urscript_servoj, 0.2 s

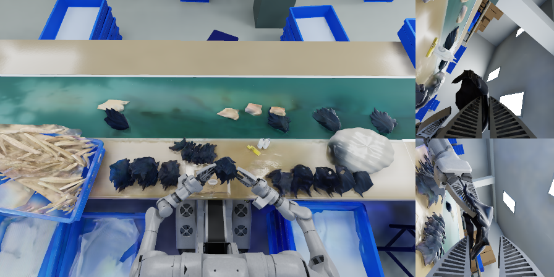R joints -106 -45 -2 -93 -52 55 -28, 427 -112 191, 57 80 18, 10 -29 95, 49. L joints 102 21 3 -93 -144 56 5, 454 8 196, 58 -79 22, 33 47 82, 9. Camera 53 55 1360, 44 -1 -90, -1 -100 1
servoj([-1.8581, -0.7847, -0.0338, -1.6233, -0.9143, 0.9563, -0.4901]) # right
rq_move(150) # right
servoj([1.7764, 0.3722, 0.0611, -1.6241, -2.5150, 0.9749, 0.0934]) # left
rq_move(235) # left

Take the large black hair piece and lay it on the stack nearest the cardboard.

servoj([-1.8337, -0.7673, -0.0542, -1.6328, -0.9036, 0.9375, -0.4611]) # right
rq_move(148) # right
rq_move(255) # left
